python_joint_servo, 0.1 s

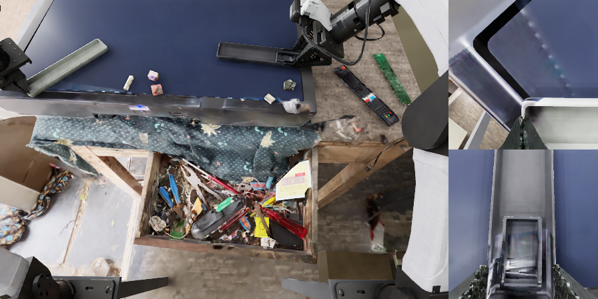R joints 5 142 142 -80 -36 -75, 497 -162 129, 8 60 -79, 99 -12 1, 47. L joints 15 115 104 -70 -5 -31, 400 437 124, 11 12 -99, 72 -69 0, 1. Camera 53 2 552, 43 0 -90, 1 -100 0
right.servo_j([0.086, 2.475, 2.471, -1.400, -0.633, -1.317])
right.gripper.move(0.047)
left.servo_j([0.269, 2.011, 1.811, -1.225, -0.083, -0.540])
left.gripper.move(0.001)

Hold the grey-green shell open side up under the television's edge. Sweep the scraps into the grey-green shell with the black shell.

right.servo_j([0.080, 2.367, 2.332, -1.303, -0.617, -1.361])
right.gripper.move(0.003)
left.servo_j([0.269, 1.987, 1.897, -1.348, -0.082, -0.528])
left.gripper.move(0.000)
